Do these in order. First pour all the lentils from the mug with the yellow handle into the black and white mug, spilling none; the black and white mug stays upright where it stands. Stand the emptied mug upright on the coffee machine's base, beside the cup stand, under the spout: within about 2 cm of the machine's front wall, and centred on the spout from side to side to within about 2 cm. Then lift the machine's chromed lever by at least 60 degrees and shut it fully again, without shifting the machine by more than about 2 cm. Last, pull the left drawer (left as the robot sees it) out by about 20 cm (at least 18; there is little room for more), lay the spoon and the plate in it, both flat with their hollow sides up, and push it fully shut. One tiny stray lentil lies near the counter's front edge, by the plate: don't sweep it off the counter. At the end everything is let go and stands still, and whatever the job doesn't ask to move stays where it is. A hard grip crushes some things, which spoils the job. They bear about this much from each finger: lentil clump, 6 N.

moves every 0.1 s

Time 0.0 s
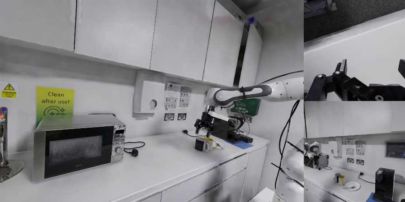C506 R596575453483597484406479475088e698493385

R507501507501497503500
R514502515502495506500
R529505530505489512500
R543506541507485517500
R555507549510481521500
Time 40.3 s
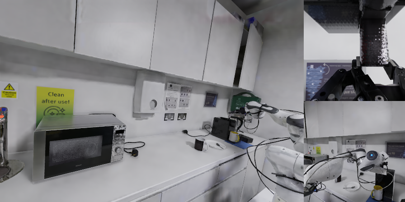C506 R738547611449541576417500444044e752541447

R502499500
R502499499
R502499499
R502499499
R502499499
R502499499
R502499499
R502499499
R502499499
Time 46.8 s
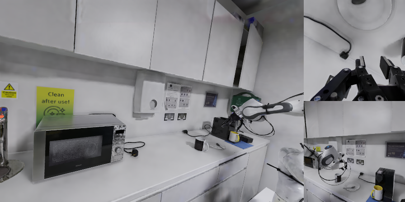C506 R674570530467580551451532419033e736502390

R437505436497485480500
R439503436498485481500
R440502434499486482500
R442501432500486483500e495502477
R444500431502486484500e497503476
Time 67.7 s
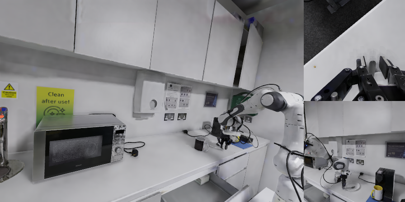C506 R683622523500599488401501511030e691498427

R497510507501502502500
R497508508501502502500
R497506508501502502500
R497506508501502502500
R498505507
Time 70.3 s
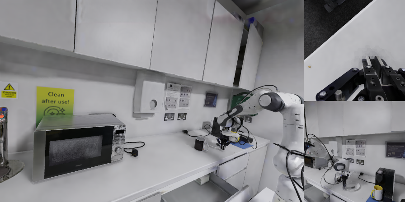C506 R682624525498599489401500512012e690499429

R500499500501500500488
R500499500501500500488
R500491500501500500488
R500482500
R500470500
R501460498
R501463497
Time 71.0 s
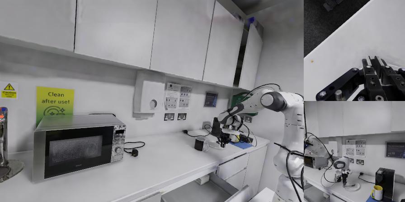C506 R682618526497599490401498512012e691498426

R502470496
R503483495
R504492496
R504497496498501498490
R504499497498501498490
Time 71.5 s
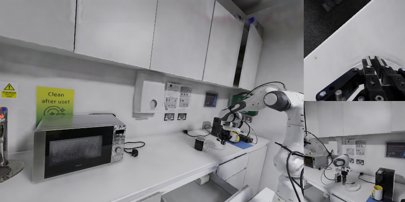C506 R681612526496599491401497512012e692496423

R504498497
R504498498
R504498499
R503498500
R502499500
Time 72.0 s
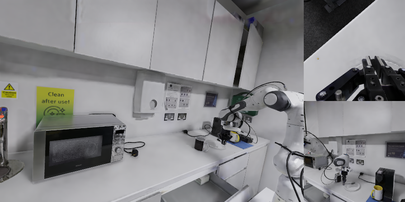C506 R682612525497599489401499512012e692496423

hold
hold
hold
hold
R495496492501496499490
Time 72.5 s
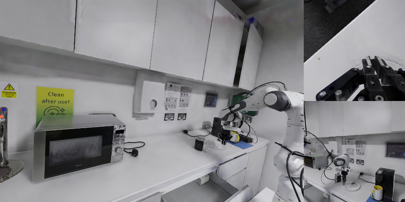C506 R683612525498599489401500513012e692496422

R489491484503493499490
R477483466505485498490
R466476449507479498490
R456472434509472498490
R452471424510468498490
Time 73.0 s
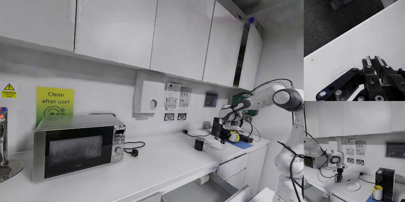C506 R675607516504600492400504497012e693493413

R451476420510466499490
R452482419509464499490
R453490421508464499490
R454495423507463498490
R454502426505463498490
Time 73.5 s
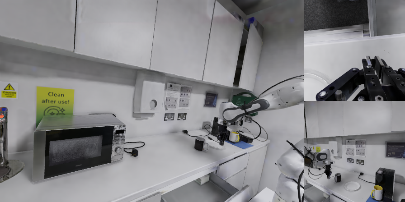C506 R654599488509600502410509457012e700493386

R453506428504463498490
R453511430503463499490
R452515431502463499490
R450520433500463500490
R447523434499463501490
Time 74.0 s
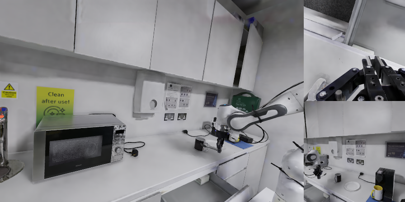C506 R634602459512599510442515420012e708495376

R446528436498463502490
R445532437497464502490
R444538438496464502490
R443544439495464501490
R444553443494465501490
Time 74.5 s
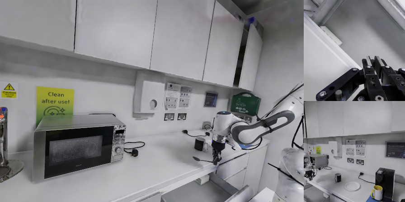C506 R615613436508599514482515403012e705494381

R445561446494467501490
R451572454494471501490
R456580460494474500490
R465581472495480500490
R471581479495485500490
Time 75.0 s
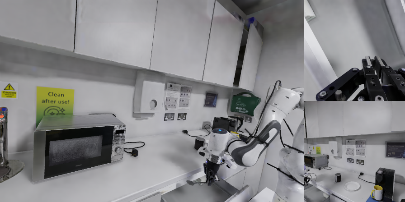C506 R602637421504599513515513402012e683493395

R478576488495491501490
R482571492495495501490
R486568496495498502490
R488567498496499502490
R490557496496500502490
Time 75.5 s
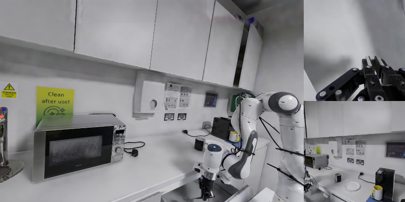C506 R599659420504599512522511403012e661501411

R491548493497500501490
R491538492497500502490
R491531492
R493525493
R494522493
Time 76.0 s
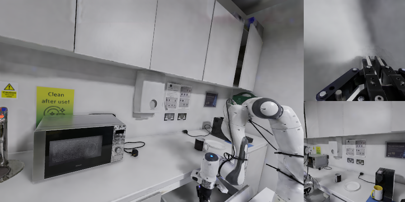C506 R598673420504599511521509403012e648510416

R495515494
R495510493
R495505493
R496503493
R497502493
